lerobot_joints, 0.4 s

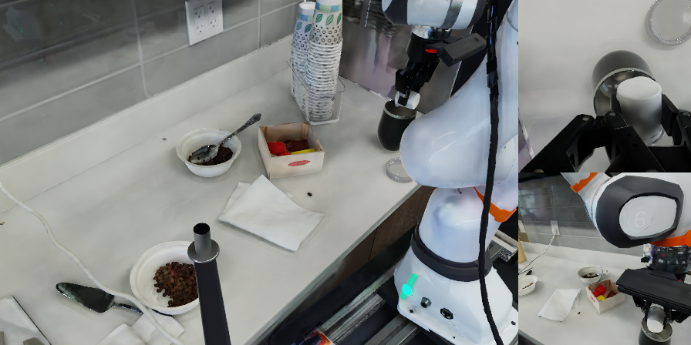R joints -32 -7 -13 -148 2 142 -49, 320 -307 153, 5 2 -100, -1 100 2, 36. Camera -197 602 745, 58 -50 -65, -64 -77 2
{"j1.pos": -32.3, "j2.pos": -6.8, "j3.pos": -12.8, "j4.pos": -147.8, "j5.pos": 2.3, "j6.pos": 142.4, "j7.pos": -48.6, "grip.pos": 43}

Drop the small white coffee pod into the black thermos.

{"j1.pos": -32.0, "j2.pos": -4.1, "j3.pos": -12.5, "j4.pos": -146.9, "j5.pos": 2.3, "j6.pos": 144.9, "j7.pos": -48.6, "grip.pos": 0}
